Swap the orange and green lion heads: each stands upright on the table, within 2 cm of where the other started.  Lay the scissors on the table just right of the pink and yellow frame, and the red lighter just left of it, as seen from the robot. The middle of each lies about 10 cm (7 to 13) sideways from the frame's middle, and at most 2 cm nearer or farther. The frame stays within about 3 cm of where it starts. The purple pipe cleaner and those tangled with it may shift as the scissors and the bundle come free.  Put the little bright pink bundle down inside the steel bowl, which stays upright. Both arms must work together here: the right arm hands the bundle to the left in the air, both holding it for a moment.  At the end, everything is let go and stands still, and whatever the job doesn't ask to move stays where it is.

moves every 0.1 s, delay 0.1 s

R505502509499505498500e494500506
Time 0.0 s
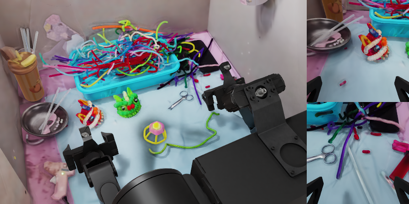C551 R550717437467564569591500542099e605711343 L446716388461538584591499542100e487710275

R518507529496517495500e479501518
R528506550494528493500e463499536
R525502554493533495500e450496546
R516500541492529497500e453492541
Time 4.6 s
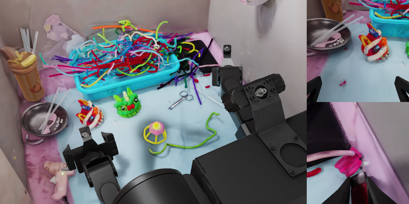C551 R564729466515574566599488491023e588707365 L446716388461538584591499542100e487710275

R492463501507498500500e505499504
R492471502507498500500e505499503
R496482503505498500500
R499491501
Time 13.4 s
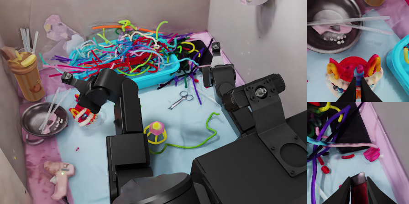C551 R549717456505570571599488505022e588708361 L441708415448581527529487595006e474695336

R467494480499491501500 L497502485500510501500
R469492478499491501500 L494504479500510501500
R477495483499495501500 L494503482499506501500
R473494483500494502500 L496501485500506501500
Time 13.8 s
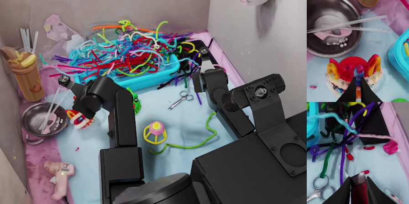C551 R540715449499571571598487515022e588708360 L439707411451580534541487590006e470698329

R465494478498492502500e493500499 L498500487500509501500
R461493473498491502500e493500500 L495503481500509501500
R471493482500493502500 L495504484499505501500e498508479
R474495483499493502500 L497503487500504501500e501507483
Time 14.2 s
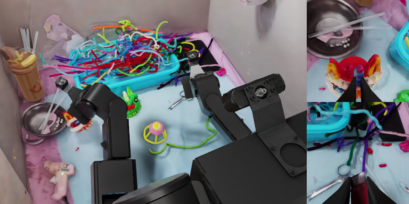C551 R530713442492571570596487525022e586708360 L439706407453579540552488585006e466700322

R468497478498492501500 L498503488501505500500
R460495474498490502500 L499504486500507500500
R468495480498493503500e491499502 L494505486499504500500
R471496482499493502500e494498505 L493504487499503500500
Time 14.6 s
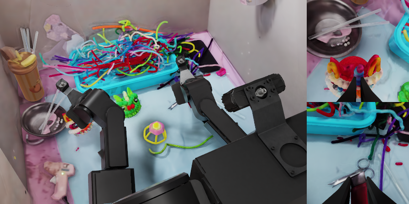C551 R520713434485573567593488534022e584708359 L439706405456578544559487580005e465701317

R467495482500490500500 L497503489500505500500
R466495480499489500500 L495504486500505501500
R474495486499493501500 L494506487
R470493484499493503500 L495505488499502500500
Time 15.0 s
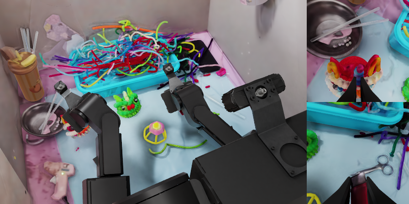C551 R511713428479574564589486544022e582708360 L438706403459578548564487576005e463701312

R464492481499491502500e487496509 L496504489500505500500
R458493477499489502500e486494512 L494505485500505500500
R469491488501491501500 L493505486
R473495489499493500500 L495504488499503500500
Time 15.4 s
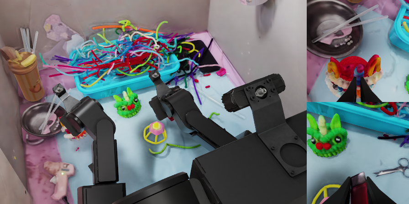C551 R500711420471574561583488555022e579707361 L438706400462577551569487572005e460701308

R467496483499491500500 L497503489500506500500
R459494479499490501500 L494504484500505501500
R459497479499490502500e481493511 L493506482499506501500
R461502480499491501500e483492513 L495505483500508501500e483494472
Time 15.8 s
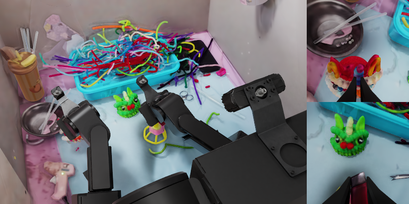C551 R489711413463575555576490564022e575706362 L438706398468577555576486564005e457701302

R469506484501492499500 L492503481500508501500e481492470
R474509487499494500500 L493503480499509502500
R476509486498496500500 L497504483500509501500
R478509487499497500500e488495506 L495504482500508501500
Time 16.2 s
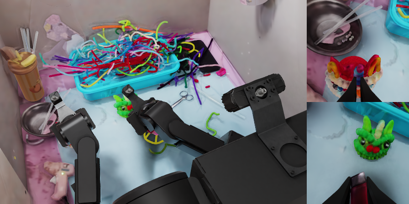C551 R481715408460574553570488570022e572705364 L438707393475576561584486552005e452698293

R482510490e491494510 L493503486499504501500
R486509495 L495502491
R489507499500499500500 L499502496
R489508497 L499502496e495496495
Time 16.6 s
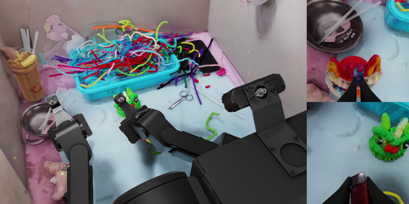C551 R477719404458574553569489571022e569704365 L436707391476575561586487549005e450697289

R489509495499498500500e494495509 L499502496e494496495
R487509492e493494511 L498502495
R488506496502498499500 L500502498
R491507501 L501503498
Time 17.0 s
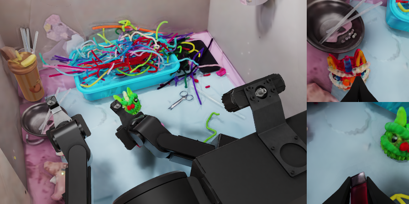C551 R473722401456574551568490573022e568703366 L435706390476575561586487549000e449696288

R491510499 L501503498
R491510498500499499500e494495508 L500503498
R491506496e494494510
R492502500
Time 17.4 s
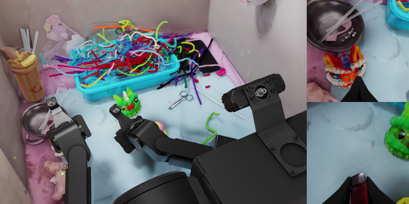C551 R471727399456574551567489574022e568703367 L435707390476576561586487549000e448696288

R493502503 Le494495499
R494506501 Le493495499
R494504500e495494509 L499498500
R495504500e496494511 L500497502
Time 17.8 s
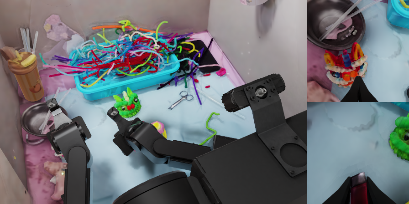C551 R471729399457575550568490573022e567702368 L435708389477576560586487549000e447695287

R494501503 L500497502
R499504507 L500498502
R500504505 L500498502
R500502505 L500498502
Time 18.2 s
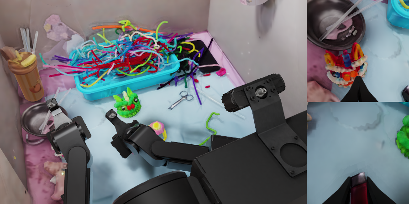C551 R470729399456574551567490573022e566701369 L435708389476576560586487549000e447695287

R499501505500500499514 L500498502
R499501505500500499512
R500501505500500499508
R499499504
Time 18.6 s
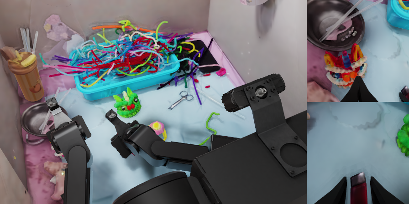C551 R470730399456574551567489573033e566701369 L435707390476576561586487549000e447695288

R500499503
hold
hold
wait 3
R499493500502500502500 L499501500500497501531
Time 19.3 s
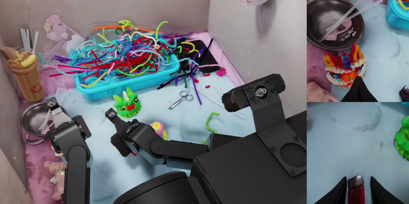C551 R470729400456574551567489573033e566701370 L436707390477576561586487549000e447695288

R500487500503499504500 L497502501499495502531
R501478506502500504500 L498503503498496502518
R502470512502502504500 L499504504498496501500
R501468521501504505500 L499507504498493501500
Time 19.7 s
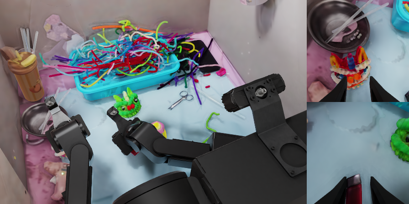C551 R471725401455573552567489573033e567700373 L433706390469575558583491555030e447695290

R504472527499506504500e499489521 L500510505497492501500
R506480527497507503500e500488521 L502511506497493501500
R505482526500505502500 L499510506497492501500
R502487517498504502500 L500510505496493500500e501500514
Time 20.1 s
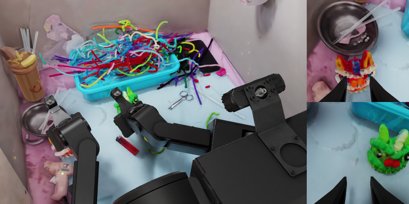C551 R472718412458573554573492568033e567697379 L431708390460575552576496565030e448696294

R502490515498504502500 L502509505497495500500e500499513
R501491515499504502500 L499507503497496502500
R502494514498503501500 L498508501497494501500
R502496513498503500500e499492511 L501508502498496500500
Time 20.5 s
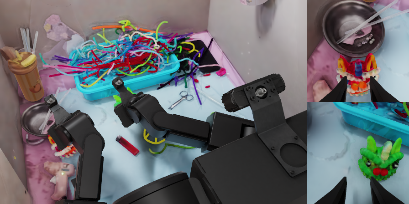C551 R473715417459573554576495565033e566694382 L429709391454576546571500571030e448695297

R502495513499504501500e499491512 L505506504
R502495514 L504506502
R501498510499502500500 L503506502e498498503
R502498510499503500500 L504506502e497497503
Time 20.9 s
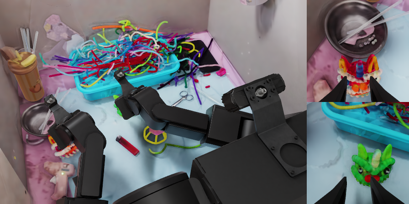C551 R474713422460574554578497562033e566692385 L430709391454576546570499571030e448695299

R502496512499503501500 L502504501
R501494512498503501500 L499503499
R501495512499503501500 L499502499
R500495511499503501500 L499502499
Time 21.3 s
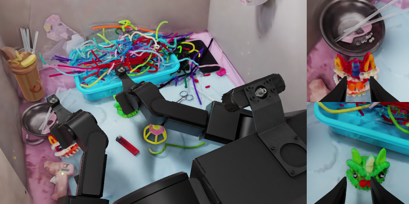C551 R474712426462574555580498559033e565690387 L431710392455577546571499571030e448695299

R500497509498503501500e498492509
R499497508e498492509
R500495509502501500500 Le493495500
R502498507 Le492494500
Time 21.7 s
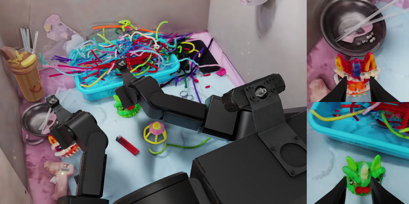C551 R474710430462575554582500557033e565688390 L432711392456578545570498572030e447695299

R502499507499502500500 L497498499
R501498506 L497498499
R500498504
hold
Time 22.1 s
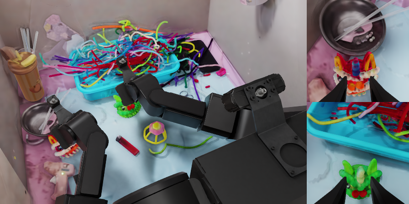C551 R474710431463575555583499556033e564687391 L431711392455577545570499571030e446694299

Re500498503
Re500498503
R500498501
hold
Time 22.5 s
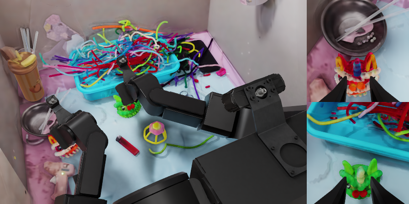C551 R474710431463576554583500556033e564687391 L431711392455577545570499571030e446694299

hold
hold
R499506502 L497505503
R498513505500498500500 L493511505
R499520505 L490516505498500499500
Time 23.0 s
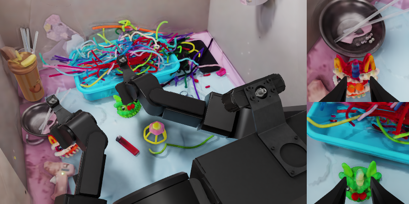C551 R473711432461574555582500557033e564687391 L430712393455576547571499570030e446694300

R501521506498499499500 L491518506
R501519503498499499495 L493514504499498499495
R502516501498501499495 L498512502499498499495
R502513499498501500492 L501511500499499499495
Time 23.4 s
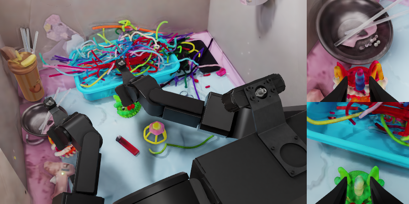C551 R473716435462574555581499558028e564687391 L426716394454577545570501571025e445693300

R501513496498500500496 L504511501
R501511494497500500490e501500500 L506509501
R501510494497500500490e501500501 L507508500
R501505498500500499490 L507507501
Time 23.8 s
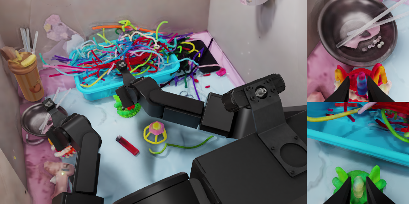C551 R473719434461575554581500559015e565687391 L425717394453577544570502571024e446694300

R502504499499501499493 L507506501
R501505498499500499493 L507507501
R501505498499500500495 L505506500
R501505498499500499495 L503505498
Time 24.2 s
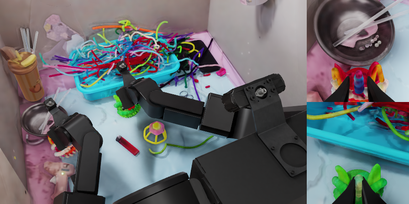C551 R473719435461575554581500558007e565687391 L427717395454577545570500571024e446694300

R501503499499500499495 L501504498
R501502499500500500495 L501503498
R499494498501500501505 L501503499
R497486498503500502500 L501503499
R495483498503499503500 L501502499
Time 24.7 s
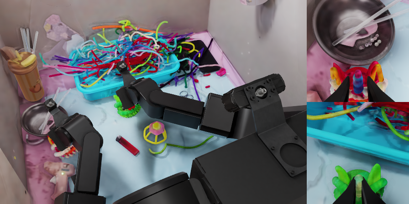C551 R474718435462574555582499557007e565687391 L427718395454577545570500571024e447694300

R493481497503499503500 L501502499
R493479497503499503500 L501502499
R492479497503499504500 L501502499
R491477498503499504500 L501502499
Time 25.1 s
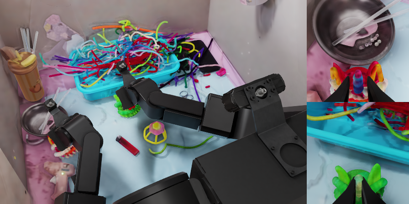C551 R474716434462574556582499557007e564686392 L427718395454577545570500571024e447694300

R491477499503498504500e497491508 L501502499
R489476498503498504500e496490509 L501502499
R491477499503498503500 L501502499
R494481500503499503500
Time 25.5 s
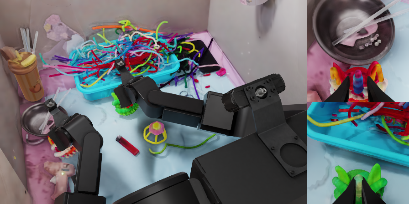C551 R472713433461573556582499557007e564685393 L427718395454577545570500571024e447694300

R495485500502499503500
R495486499502499503500
R495487499502499503500
R495487499502499503500
R495487499502499502500
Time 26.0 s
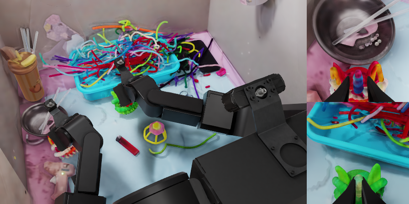C551 R472712433460572557582500558007e563684393 L427718395455577545570500571024e447694300

R496490500
R497493500
R498497499
hold
